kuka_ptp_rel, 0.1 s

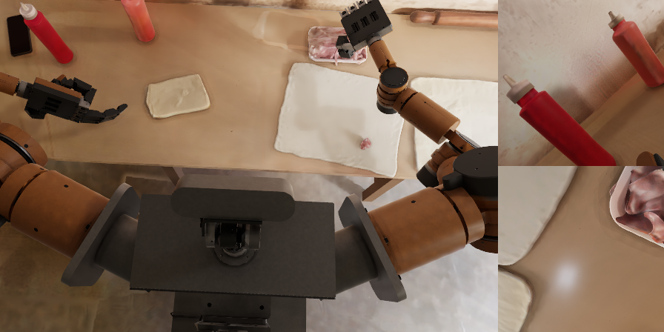R joints 131 -72 49 53 -53 -26 -109, 687 -361 43, 4 -29 -96, -95 28 -13, 12, tips -94 -81 141, -87 -98 132, -54 -105 135, -37 -90 43, -19 -109 35. L joints -69 -53 -155 93 -109 -126 -16, 432 519 115, 93 1 -36, 1 -100 0, 151, tips -94 46 167, -184 208 115, -159 231 111, -37 91 43, -19 109 35. Camera -147 -21 1189, 30 1 -95, 5 -100 1

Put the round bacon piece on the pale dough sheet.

R: PTP_REL {A1 -0.38, A2 0.80, A3 -0.51, A4 2.25, A5 2.06, A6 -1.24, A7 -1.59}
R: GRIP(10.7)
